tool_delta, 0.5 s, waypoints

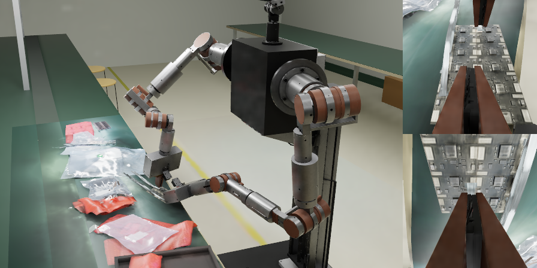R -167 820 1690, -19 96 21, -75 0 -66, 0. L -117 834 1616, -59 47 65, 74 1 67, 0. Base. Camera 858, 0 34 94, 100 0 0

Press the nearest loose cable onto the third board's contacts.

R501500505500500500501 L500500500 B500500500
